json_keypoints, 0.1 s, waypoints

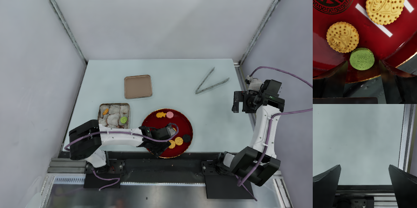R 254 -399 201, 56 1 -83, 1 -100 0, 85. L 95 34 28, 19 -26 -95, -75 -66 2, 57. Camera -169 6 959, 51 3 -86, 2 -100 -2
{"right": {"points": [186.3, -399.8, 300.3, 253.6, -346.7, 201.3, 254.4, -451.7, 201.1]}, "left": {"points": [72.1, 64.7, 141.2, 66.3, 8.7, 28.5, 124.2, 59.0, 26.6]}}

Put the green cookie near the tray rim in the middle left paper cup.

{"right": {"points": [185.4, -399.2, 299.5, 252.9, -346.8, 200.3, 253.2, -451.8, 200.6]}, "left": {"points": [71.0, 64.9, 134.8, 70.5, 9.3, 22.0, 126.7, 59.5, 22.2]}}
